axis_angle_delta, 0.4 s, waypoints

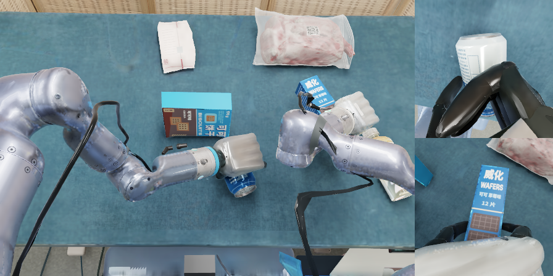R 447 -284 121, 42 29 -86, 57 -82 1, 46, tips -5 90 122, -18 129 142, -25 76 98, -38 82 79, -53 78 68. L 333 -77 60, -1 0 -100, 30 -95 0, 64, tips 4 83 130, 18 137 142, 25 80 93, 39 85 77, 54 82 65. Camera 0 2 854, 46 -1 -89, 2 -100 2

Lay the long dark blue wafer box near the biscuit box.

right position: 0.0 0.0 0.0; rotation: 0.40 0.79 -0.46 0.1; gripper: 0.0; thumb: 0.0 0.0 0.0; index: 0.0 0.0 0.0
left position: 0.0 -2.3 -0.1; rotation: -0.11 -0.10 -0.99 5.1; gripper: 1.7; thumb: 0.0 0.0 0.0; index: 0.0 0.0 0.0
